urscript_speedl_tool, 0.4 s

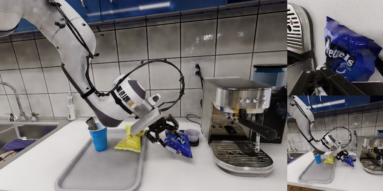R 97 347 527, 60 80 -8, -78 60 16, 74. Camera 414, -2 25 97, 100 7 0

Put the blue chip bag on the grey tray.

speedl(in_tool([0.001, -0.002, -0.001, -0.01, 0.01, 0.00]), a=5)
rq_move(38)
